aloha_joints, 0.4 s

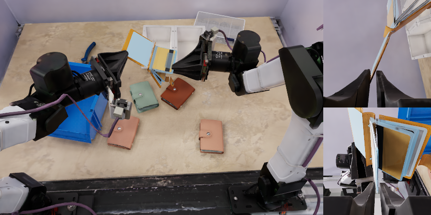R joints 9 105 44 61 -70 91, 324 -75 199, 17 98 0, -3 0 -100, 6. L joints -31 67 31 28 26 99, 314 63 248, 53 -84 -13, 0 15 -99, 8. Camera -119 -15 702, 53 -2 -85, -4 -100 0
[-0.544, 1.177, 0.546, 0.491, 0.454, 1.728, 0.09, 0.164, 1.836, 0.769, 1.061, -1.230, 1.586, 0.07]

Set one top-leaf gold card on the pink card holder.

[-0.544, 1.174, 0.546, 0.487, 0.451, 1.730, 0.23, 0.163, 1.831, 0.769, 1.066, -1.213, 1.583, 0.00]
